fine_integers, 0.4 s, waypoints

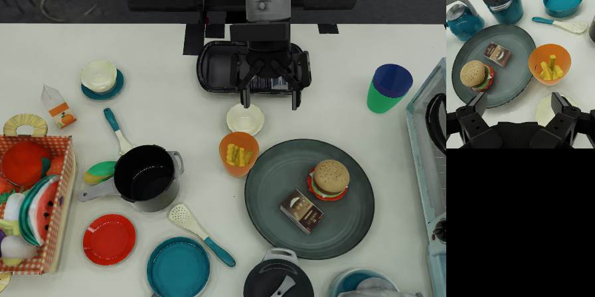R 507 32 131, 62 7 -78, -22 -94 -25, 85. Camera 924 -56 743, -47 0 -88, 0 100 0
50750,3170,13148,-27805,4390,-9456,8471

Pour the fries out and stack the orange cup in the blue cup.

52582,-2580,13229,-27615,-96,-15016,8498
